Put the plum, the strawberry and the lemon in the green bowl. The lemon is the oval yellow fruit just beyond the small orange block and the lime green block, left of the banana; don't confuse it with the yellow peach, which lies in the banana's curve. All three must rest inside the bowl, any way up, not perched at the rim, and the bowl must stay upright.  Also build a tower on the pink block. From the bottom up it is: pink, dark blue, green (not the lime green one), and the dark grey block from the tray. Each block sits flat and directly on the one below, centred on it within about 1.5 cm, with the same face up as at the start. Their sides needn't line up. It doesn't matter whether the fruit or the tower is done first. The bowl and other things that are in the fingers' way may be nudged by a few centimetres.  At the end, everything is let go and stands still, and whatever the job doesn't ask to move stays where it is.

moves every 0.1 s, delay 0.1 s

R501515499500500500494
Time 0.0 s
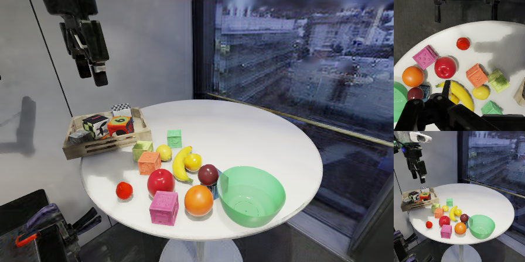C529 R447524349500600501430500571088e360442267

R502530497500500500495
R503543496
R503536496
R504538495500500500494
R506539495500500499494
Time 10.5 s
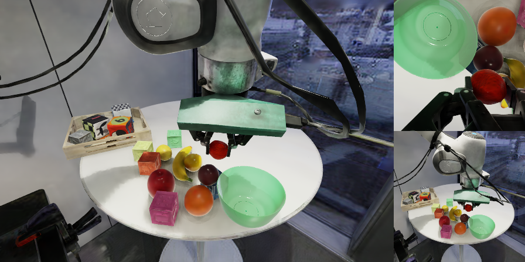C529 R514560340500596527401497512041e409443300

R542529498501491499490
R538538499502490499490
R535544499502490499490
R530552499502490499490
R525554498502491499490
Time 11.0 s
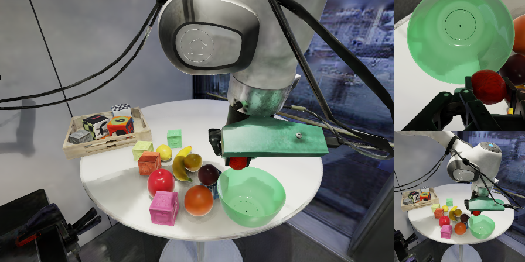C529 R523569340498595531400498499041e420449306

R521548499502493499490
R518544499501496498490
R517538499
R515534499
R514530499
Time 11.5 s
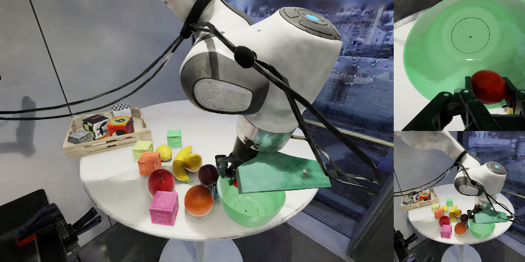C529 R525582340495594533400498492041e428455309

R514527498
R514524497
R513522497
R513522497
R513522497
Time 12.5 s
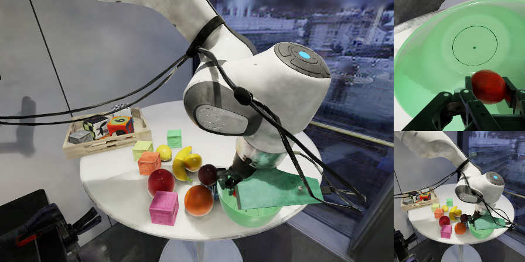C529 R525589340495594532400498491041e432459311

R512512497
R510512497
R507509498
R504505499
hold
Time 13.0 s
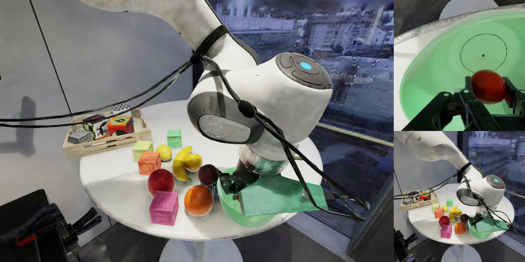C529 R528593339497595532400500493041e434461311

R500498501
R499497501
R498497500
R497498500
R497498500
R497498500
R497498500
R497498500
R497498500
R497498500
R497498500
R497499499
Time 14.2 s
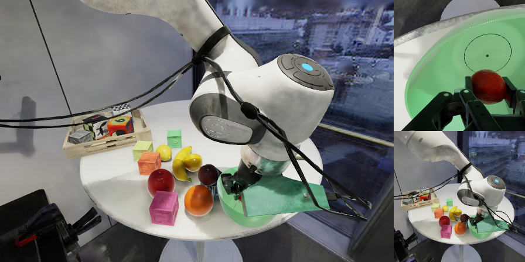C529 R529592340498595532400500493041e434461311

R496500499
R497500499
R498500500
R499500500
hold
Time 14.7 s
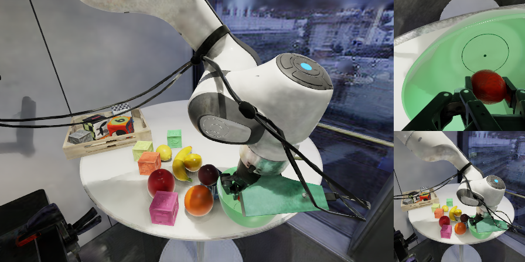C529 R528592339498595532400500493041e434461311

hold
R500500500500499500514
R500500500500500500510
R500500500500500500510
hold
hold
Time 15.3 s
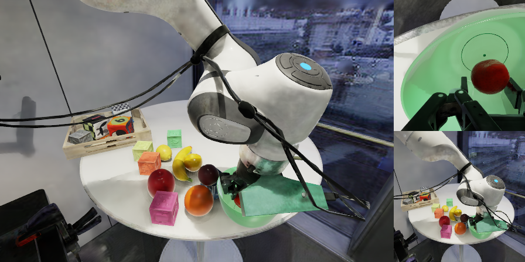C529 R528592340498595532400500493051e434461311

hold
hold
hold
hold
hold
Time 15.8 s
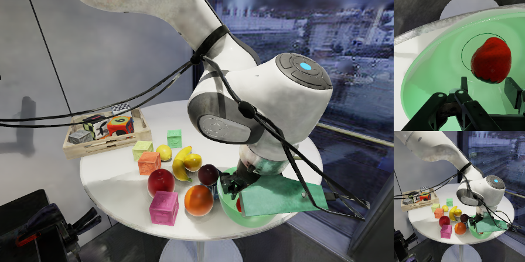C529 R528592340498595532400500493051e433460310

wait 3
R500479500
R499457501
R496444503499497500500
R491439503497495500500
R486448505496494500500
R482459506495494500500
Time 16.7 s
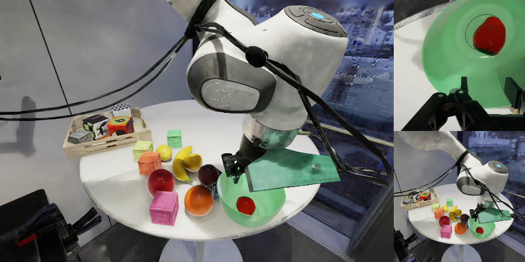C529 R528575342498595532401502487051e427455308

R479472508494494501504
R478479509494494501500
R476486511494494500506
R475490512494494500500
R470495517493493499500
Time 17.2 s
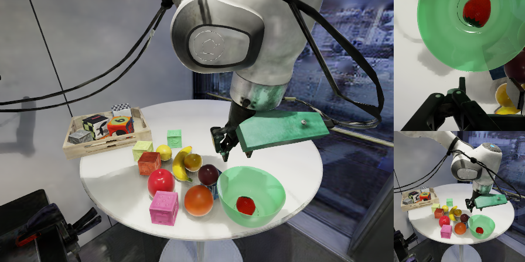C529 R521566348496596528403503477057e419449307

R466499521493492499500
R474500516494495499500
R474503518494494497506
R474505519494493496506
R470507522493492496500
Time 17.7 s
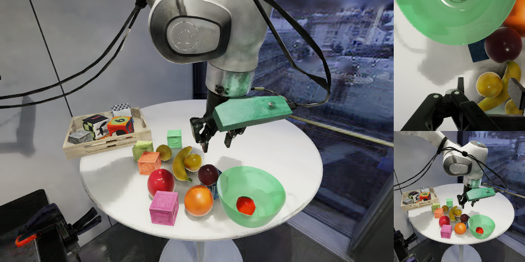C529 R509566356493597522406502465063e414447307

R477505518494494497500
R476505519494494497500
R475505520494493496500
R472506523494492495500
R478505519495495496500
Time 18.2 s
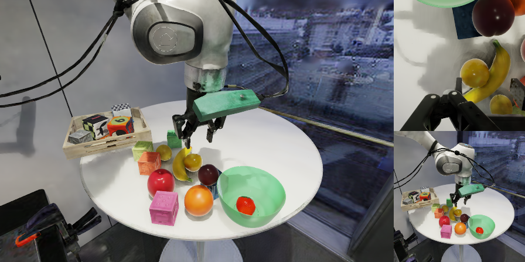C529 R497569365493599515411501454063e410445308

R476505520495494496507
R476505521495493496507
R473506524494492495505
R479504520495494496500
R478505521495494496500
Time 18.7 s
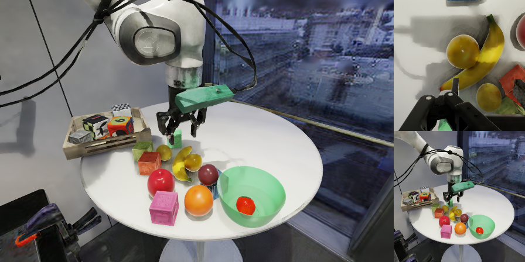C529 R486571374494599509418500443071e406444310

R477506522495493496500
R476507524495492495500
R481506520496494496500
R484508518497495496506
R488509515497496496506
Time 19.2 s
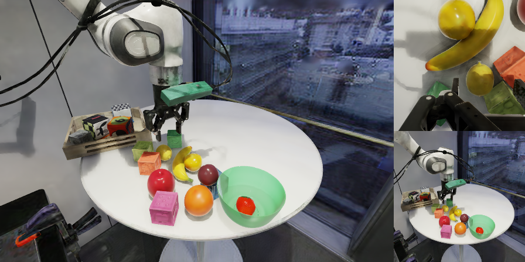C529 R475574382495600504424499434072e404444312

R491510513497497496505
R492510513497497496500
R496511512497498496500
R499512510498499497500
R502513509498499497500
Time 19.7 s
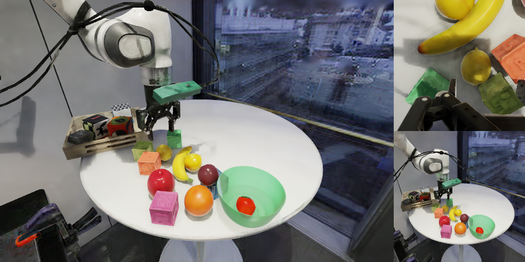C529 R470576386497600501429499430077e403445314

R504511506498500497500
R506511505498501497500
R506512505499502497500
R507513505499502498500
R507512505
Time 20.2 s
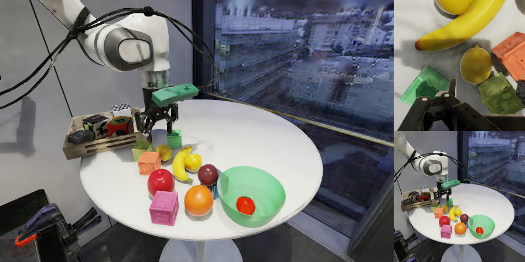C529 R469578386498600500430498429077e403445315

R507510505
R507508506
R507506506500502497500
R507505506500502497500
R506504505
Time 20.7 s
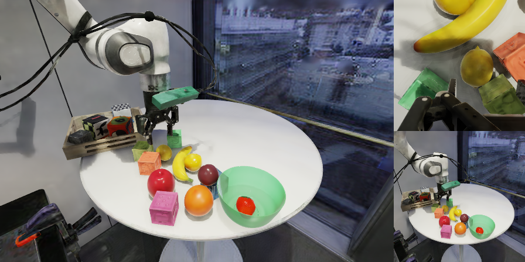C529 R469580386498600500429499429077e404446316

R505503504
R504501503
R504500502
R503499502
hold
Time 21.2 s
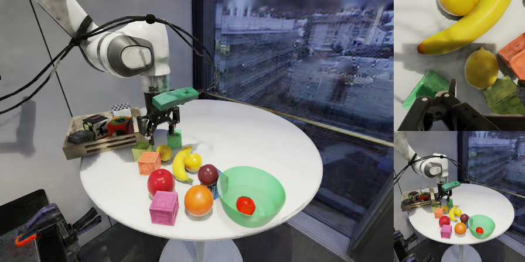C529 R470581388500600500428500430077e405447317

hold
hold
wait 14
R500502499500504501495
R501505499500508501495
R502508498500512500500
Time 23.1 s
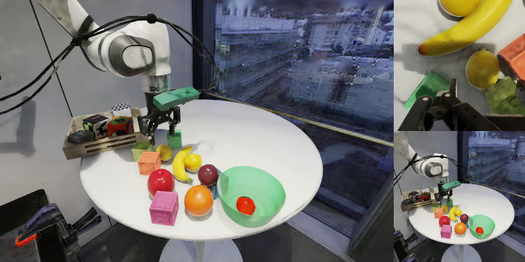C529 R471581387500600499427499432071e405447318

R501508499500511500500
R502509500501512500494
R502509501501513500494
R503510502501515499500
R503509503502512499500
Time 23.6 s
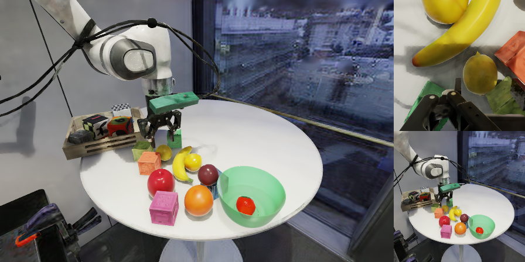C529 R470584386499600498418498443065e406448319

R503510504502508499500
R503511505502505499500
R502511505502504499500
R502512505502503499500
R502512506503503499500
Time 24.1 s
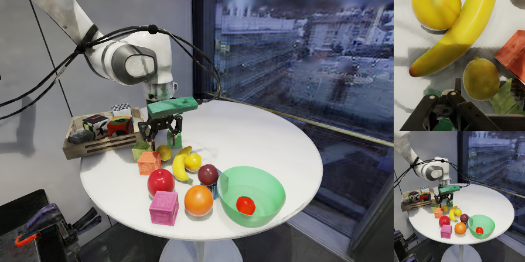C529 R471587385499600497415497448065e407449320

R502512506503503499500
R502513506503503499500
R501513505502503499500
R501513505502502499500
R501513505502502499500
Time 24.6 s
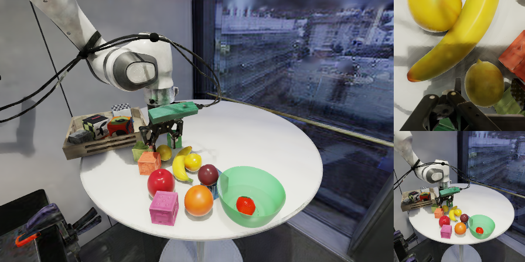C529 R471591385499600498414498449065e408450322

R501513506502502499500
R500513506502502500500
R500510506503502500500
R500507507503502500500
R501504507503502499500
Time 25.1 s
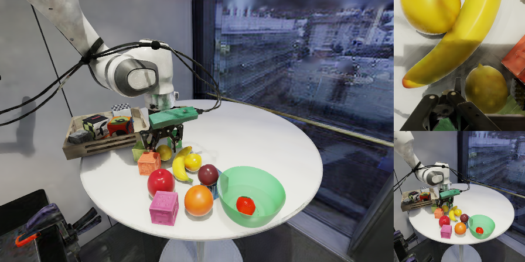C529 R471594385499600497413498450065e409451324

R501503506503501499500
R501502506503501499500
R501502506
R500502505
R499502503
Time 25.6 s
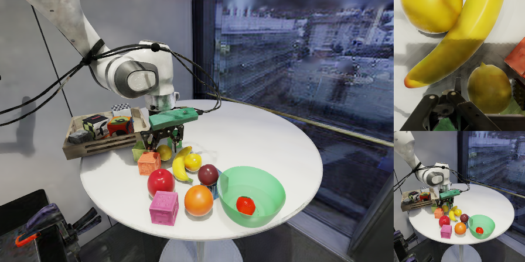C529 R472594386499600499413499451065e410452324

R499501502
hold
hold
hold
R500499498
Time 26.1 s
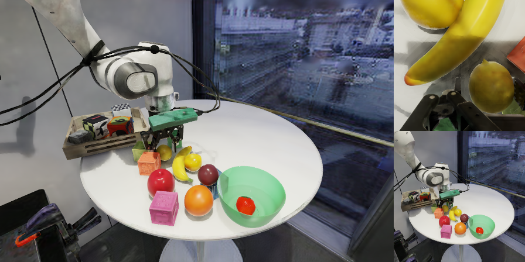C529 R471595387499600500413500451065e410452325

R500499498
R500499498
R500499498
hold
hold
hold
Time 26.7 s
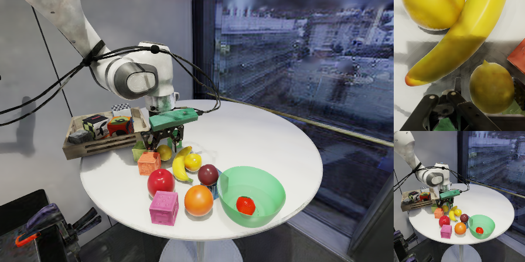C529 R471595387500600500413500451065e410452324

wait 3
R499500499500500500460
R499499499500500500460
R499499499500500500460
R500499500500500500460
R499500499500500500460
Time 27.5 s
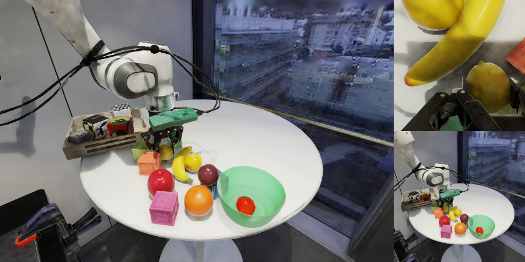C529 R471595387500600500413500451048e410452324

R500500499500500500460
R500500499500500500460
R500500500
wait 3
R501480499
R502461498
R505450494498500500490
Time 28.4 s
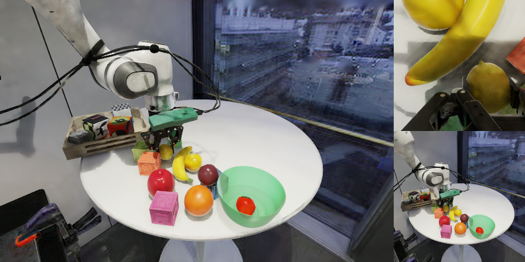C529 R472592387500600501413500451048e408450322

R507444489497499499490
R512450484495498498490
R516458481495498498490
R522467475494499498490
R528473471494499498490
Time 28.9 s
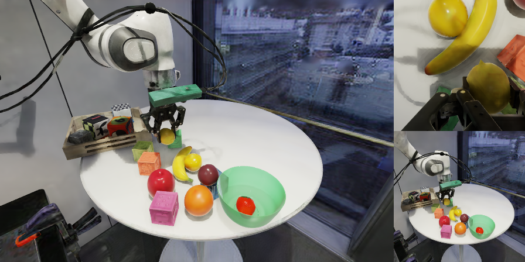C529 R476575383502600499414501449048e404445314

R524482477494499498490
R528485474494498498490
R532488472494497498490
R533489472494497498490
R537488469494497498490
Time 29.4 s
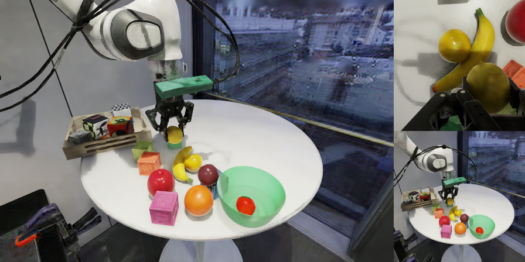C529 R484570373504600495415501447048e403444310

R539488467494497498490
R541487466493497497490
R534489472494498498490
R534490472494498498490
R536490471494498498490
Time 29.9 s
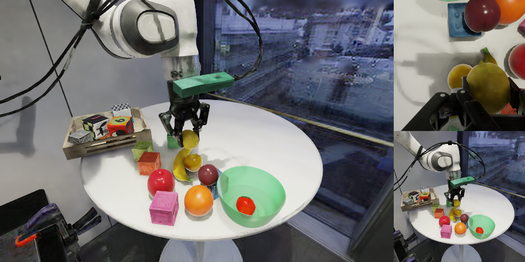C529 R495567362508599491416502445048e405444308

R540490467493497498490
R535492472493498498490
R537492471493498498490
R539493471493498498490
R543493468493497498490
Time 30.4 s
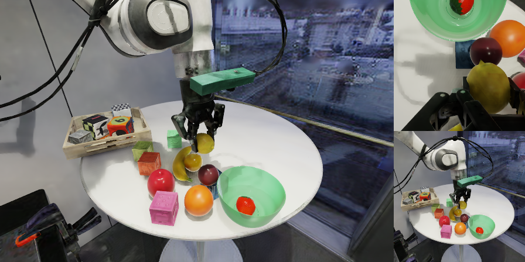C529 R505564351511599488418502443048e407444307

R538495472493498498490
R539495471493498498490
R540495470493498498490
R542495468492497498490
R544498467492498498490
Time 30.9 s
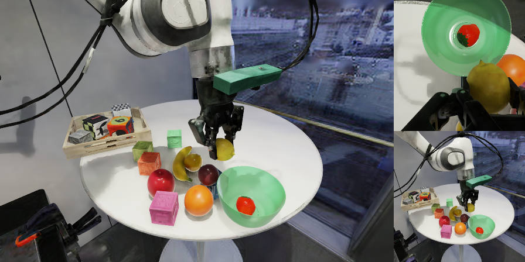C529 R516562341514598485420502441048e410445306

R544502467492498498490
R541509471493498498490
R538514474493498498490
R535523479494498498490
R533529482494497497490
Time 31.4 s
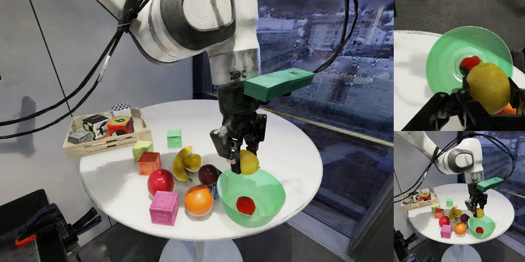C529 R526564330516597480421501439048e415447308

R530538485493497497490
R527542488493497497490
R523534492494498497490
R520531495496499497490
R518526496497500498490
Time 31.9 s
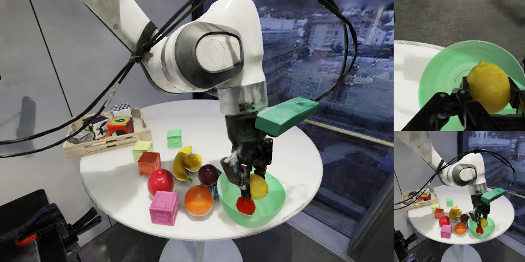C529 R530577326518595477423499436048e421452312

R516523497497501498490
R515521497498501498490
R515519498498501498490
R514517499498501498490
R514515499
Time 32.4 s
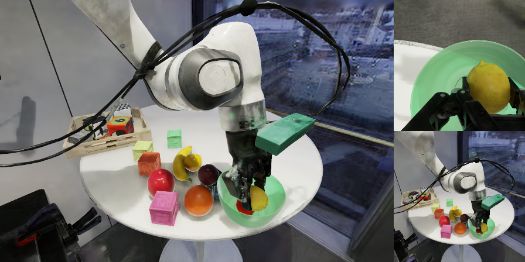C529 R531584325519595476424499435048e425455314

R513514500
R513514500498502498490
R512516500
R511516500
R511516500
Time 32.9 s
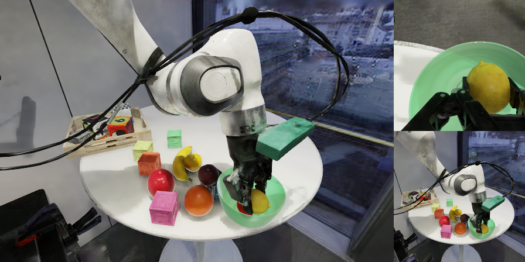C529 R532585325520595476424499435048e426456314

R510515501
R509515501
R509515501
R509515501
R509515501
R509515501
R509515501
R508515501499502499514
R508515501499502499512
R508515501499502499512
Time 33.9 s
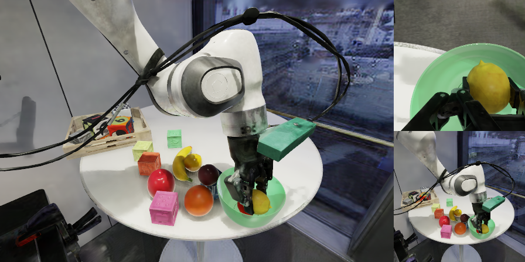C529 R532585325520595476424500435054e426457315

R508513501499502499505
R509508501
R509501500
R507497500
R504495500
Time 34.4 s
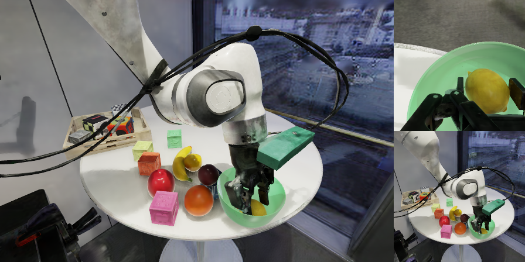C529 R534590325520595475423500437060e429459316

R500496500
R497498500
R496499500
R496499499
R496499499
R495488499
R494477501
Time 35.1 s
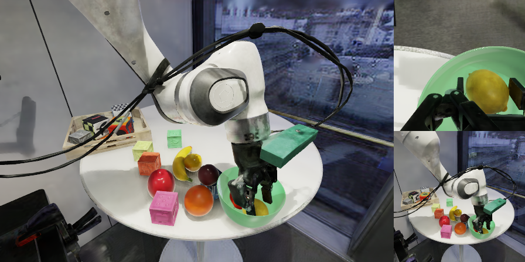C529 R535589326521595475423500437060e429459315

R491471504501498503500
R488468507503496504500
R482468512505493506507
R476469515507491508507
R467472520509490509510
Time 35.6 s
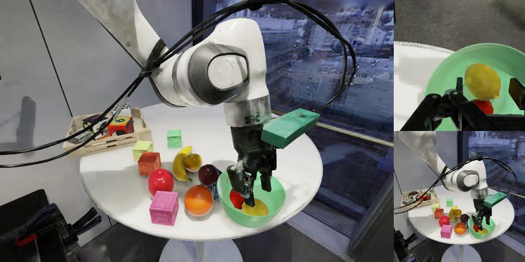C529 R533579329518596477425499434067e425454312

R460475524510489510500
R462481520509490509500
R459484522509490509506
R459486522509490509506
R460488522509490509500
